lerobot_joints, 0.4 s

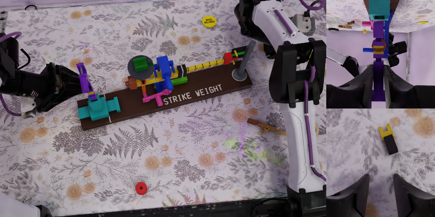R joints 4 152 135 -87 61 116, 485 -400 38, -5 -88 -47, -98 14 -15, 38. L joints 4 95 72 -62 44 -99, 326 191 170, 14 -69 -71, 98 20 -1, 14. Camera -47 19 813, 42 -2 -91, -7 -100 -1
{"right_j1.pos": 4.4, "right_j2.pos": 152.2, "right_j3.pos": 134.8, "right_j4.pos": -87.1, "right_j5.pos": 60.9, "right_j6.pos": 116.2, "right_grip.pos": 44, "left_j1.pos": 4.4, "left_j2.pos": 94.7, "left_j3.pos": 72.4, "left_j4.pos": -62.3, "left_j5.pos": 44.0, "left_j6.pos": -99.2, "left_grip.pos": 16}

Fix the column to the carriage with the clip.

{"right_j1.pos": 2.6, "right_j2.pos": 153.2, "right_j3.pos": 131.9, "right_j4.pos": -88.4, "right_j5.pos": 64.9, "right_j6.pos": 111.8, "right_grip.pos": 45, "left_j1.pos": 4.4, "left_j2.pos": 94.7, "left_j3.pos": 72.4, "left_j4.pos": -62.3, "left_j5.pos": 44.0, "left_j6.pos": -99.2, "left_grip.pos": 0}
